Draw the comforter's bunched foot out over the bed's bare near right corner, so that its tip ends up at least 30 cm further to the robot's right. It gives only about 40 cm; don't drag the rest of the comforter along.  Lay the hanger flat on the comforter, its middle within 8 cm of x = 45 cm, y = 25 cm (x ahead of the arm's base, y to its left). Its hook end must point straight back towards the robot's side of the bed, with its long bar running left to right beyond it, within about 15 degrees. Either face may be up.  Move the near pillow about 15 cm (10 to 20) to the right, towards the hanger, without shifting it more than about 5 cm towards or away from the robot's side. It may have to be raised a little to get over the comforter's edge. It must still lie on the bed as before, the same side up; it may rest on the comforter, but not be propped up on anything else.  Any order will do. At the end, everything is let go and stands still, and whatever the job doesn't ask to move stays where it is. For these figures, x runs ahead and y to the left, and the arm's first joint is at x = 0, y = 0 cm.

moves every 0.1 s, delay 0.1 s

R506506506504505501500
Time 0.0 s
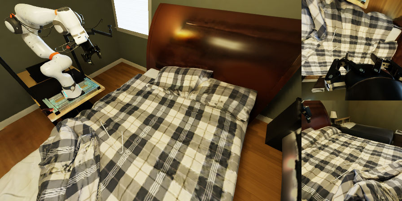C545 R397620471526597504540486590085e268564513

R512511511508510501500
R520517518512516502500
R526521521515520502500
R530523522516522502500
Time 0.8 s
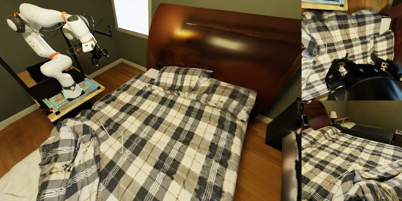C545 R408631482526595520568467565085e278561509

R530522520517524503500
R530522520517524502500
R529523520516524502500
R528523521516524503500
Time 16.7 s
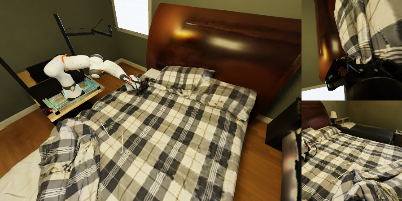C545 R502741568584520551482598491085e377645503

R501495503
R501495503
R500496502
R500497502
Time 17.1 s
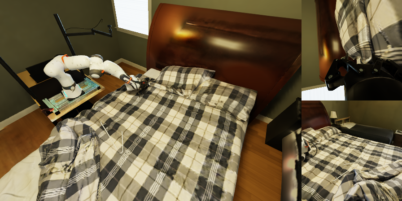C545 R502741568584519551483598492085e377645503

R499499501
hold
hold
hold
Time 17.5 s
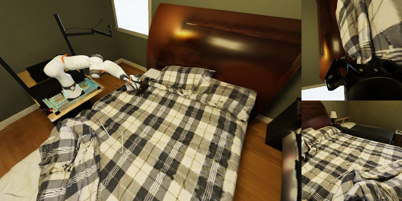C545 R502740568584518551485598491085e377645503

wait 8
R499500499500500500460
R499500499500500500460
R500499499500500500460
R501498499500500499460
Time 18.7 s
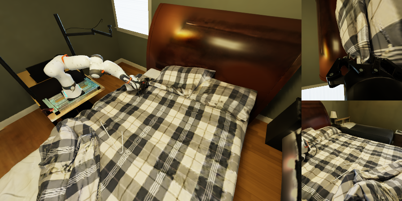C545 R501741569584518551484598491065e377645503

R502497499500500499460
R502497499500500500460
R501498499500500500460
R501498499500500500461
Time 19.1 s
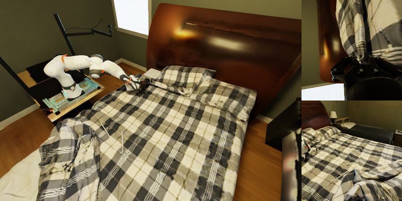C545 R501741569584518551485598491033e377645503

R501498499500500500467
R501498500500500500467
R501498500500500500467
R501498500
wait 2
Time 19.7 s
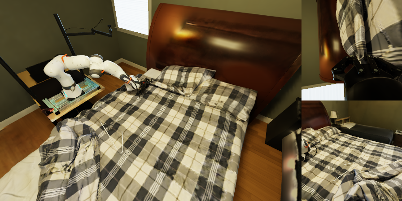C545 R502740568584518551485598491032e377645503

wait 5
R498496498499500501490
R497492496498500502490
R496484493497499504490
R494478490496499505490
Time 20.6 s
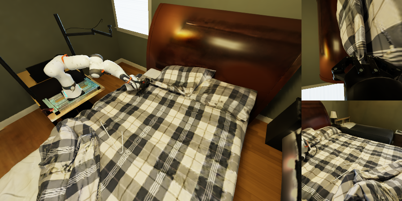C545 R502738568584518551485598490032e377643502

R491474488495498506490
R489473487495498506490
R484477483495498506490
R481482480496497506490
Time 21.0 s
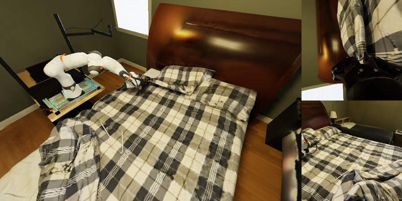C545 R502730565583524551481597485032e377634500

R475491472498496504490e496468468
R470498465499495503490e495472462
R466504460500493502490
R465506458501492501490
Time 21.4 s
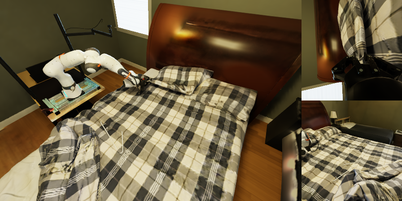C545 R499727557581527551480596483032e376627494

R464505460502492501490
R463503463502491501490
R464501465503491501490
R464499466503491501490
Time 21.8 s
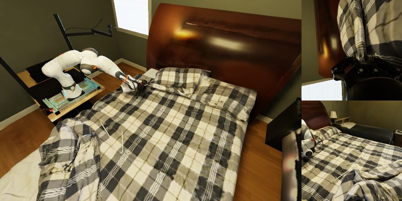C545 R491730540578526556481596482032e374622482

R465498467503491500490
R466498466503491500490
R468499470504492500490
R471500473504492499490
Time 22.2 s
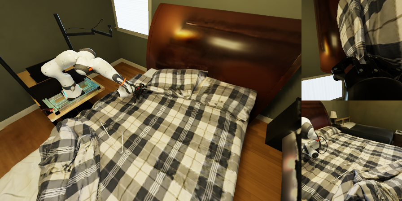C545 R484731528575525561482597482032e371619474

R477499485503493499490
R481503490504494499490
R483506494504494498490
R485510496505494497490
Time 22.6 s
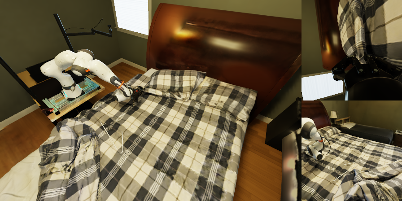C545 R480732521574523563483597484031e370618469

R486513496505495497490
R487514497505495497490
R488515497505496497490
R490515498505496497490
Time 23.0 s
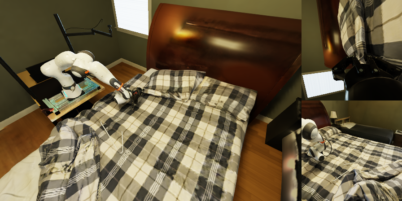C545 R478734519573520566486598486031e369620468

R492514499504496498490
R494512501503496498490
R495512501503496498490
R495513500504496498490
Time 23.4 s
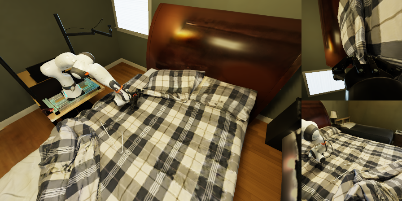C545 R476735518573518567487598488031e369623466

R495512500503497498490
R495512500503497498490
R496510501503497498540
R496509501502497499540
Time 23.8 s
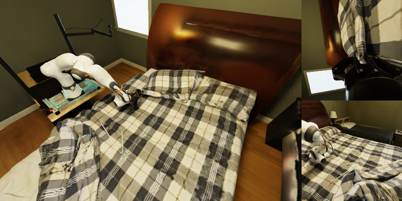C545 R476737517572516567488599489031e370624465

R496508502502497499540
R497507503502497499540
R499506503502498499538
R501504503502499499530
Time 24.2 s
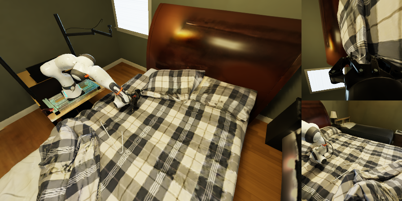C545 R474738517571515569489599489063e369626465

R502502503502500500522
R503500503501500500514
R502498502500500500505
R502498500
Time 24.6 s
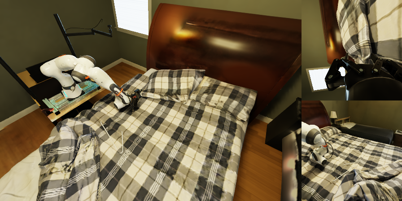C545 R475739518571514569490599491085e370628464

R501498500
hold
hold
hold
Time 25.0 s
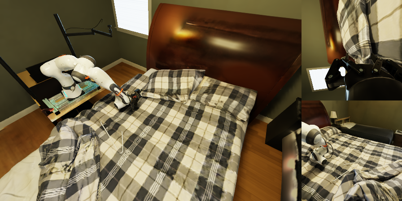C545 R475739518571514569490599491084e370628464

hold
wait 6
R493498494
R487496487498500502500
R479492477496500504500
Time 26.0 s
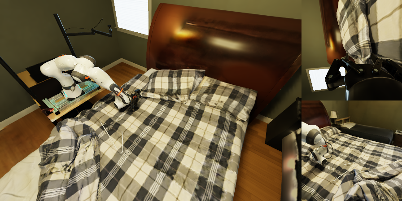C545 R475739517571514569489599491084e369626463

R471488470495500505500
R478475462491499509500
R486465458487498514500
R491465457483494514500
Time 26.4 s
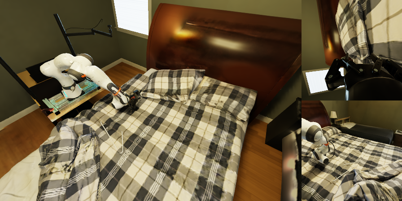C545 R472736506571524567483597484084e366618462

R491467459481491513500
R484482461480487509500
R478497463480484507500
R475508464481483505500
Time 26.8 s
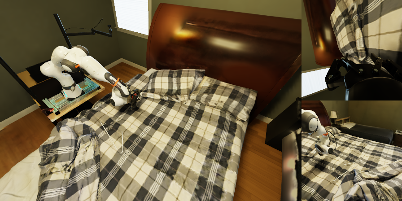C545 R472727493562541567477591465084e363607464

R475514464481482505500
R478513463482481504500
R482511463482481503500
R484508464483481503500
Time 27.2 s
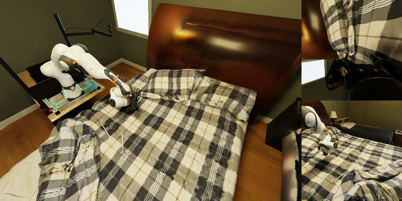C545 R464730478547559566484579440084e362603465

R484507465483480503500
R484507465483480503500
R484507465483480503500
R483507465483480503500
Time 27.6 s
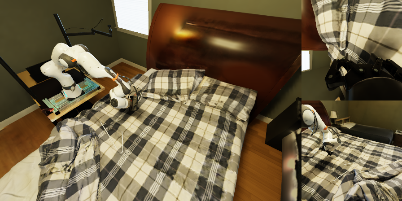C545 R460732465534573559495564424084e362603466

R483508465484480503500
R482508464484479503500
R482509463483478503500
R482510463483478503500
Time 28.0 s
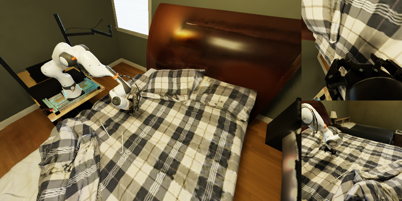C545 R456733452522585549509548413084e363603468

R482511463483478504500
R483512463483478504500
R483514461483479504500
R484515460483479503500
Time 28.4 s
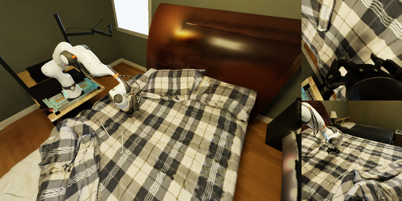C545 R451734440511593535526531409084e364603470

R484517459482479503500
R485517459482479503500
R486516463483481503500
R489514471486484503500
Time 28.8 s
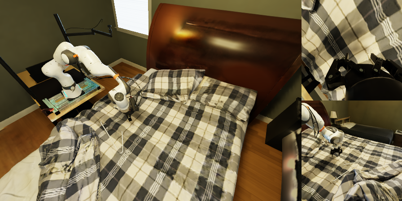C545 R448736429506598521540517410084e365604471

R490513476489486503500e505508504
R489512480491488503500e504507503
R489511482492490503500
R489510485494491503500
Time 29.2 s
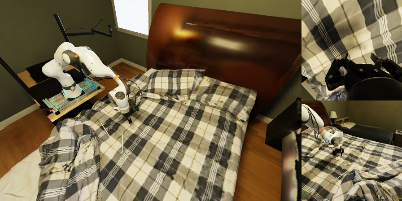C545 R446737421503600509551507414084e366605472

R489510488494492503500
R489509490495493503500
R489509491495494503500
R488509493496494503500
